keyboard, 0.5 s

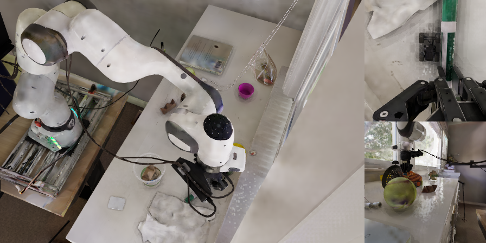R 85 990 393, 1 100 0, -63 1 78, 16. Camera 1009, 0 85 53, 100 0 0

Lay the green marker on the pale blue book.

> d1 r28 x16
